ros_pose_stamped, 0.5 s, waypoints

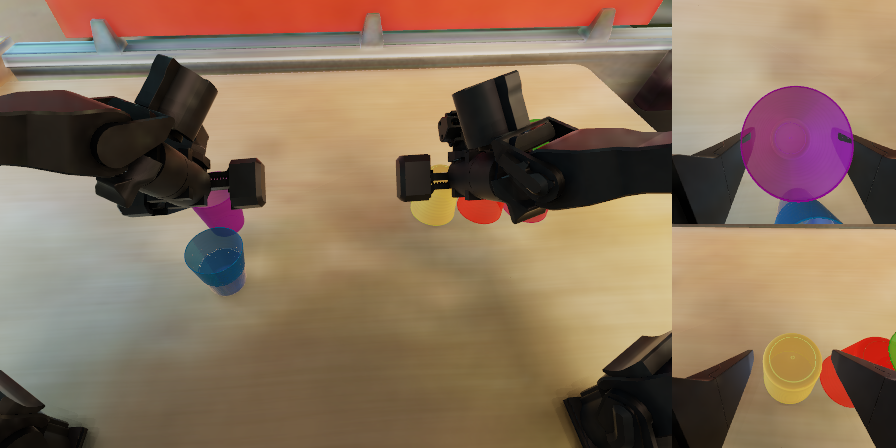R 342 -194 89, 75 3 -66, 4 -100 0, 71. L 315 163 80, 52 -8 -85, -2 -100 8, 67. Camera -55 -1 465, 63 -3 -77, -5 -100 0
right_pose: {position: {x: 0.3418, y: -0.1942, z: 0.0889}, orientation: {x: -0.912, y: -0.019, z: -0.409, w: 0.009}}
right_gripper: {position: 0.0712}
left_pose: {position: {x: 0.3148, y: 0.1625, z: 0.0800}, orientation: {x: 0.962, y: 0.001, z: 0.269, w: 0.040}}
left_gripper: {position: 0.0672}

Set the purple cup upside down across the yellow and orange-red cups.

right_pose: {position: {x: 0.3323, y: -0.1768, z: 0.1316}, orientation: {x: -0.915, y: 0.046, z: -0.386, w: 0.106}}
right_gripper: {position: 0.0714}
left_pose: {position: {x: 0.3213, y: 0.1123, z: 0.1204}, orientation: {x: 0.951, y: 0.077, z: 0.237, w: 0.185}}
left_gripper: {position: 0.0574}
